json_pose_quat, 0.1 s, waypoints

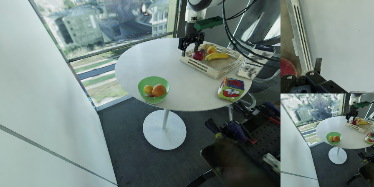R 594 32 121, -12 -1 -99, 8 100 -2, 81. Camera 153 539 448, 65 -26 -71, -44 -90 -8
{"arm": {"position": [0.594, 0.032, 0.121], "rotation": [0.059, -0.043, -0.997, 0.008], "gripper": 0.081}}

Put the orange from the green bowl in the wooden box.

{"arm": {"position": [0.557, 0.116, 0.121], "rotation": [0.066, 0.101, -0.992, 0.027], "gripper": 0.080}}
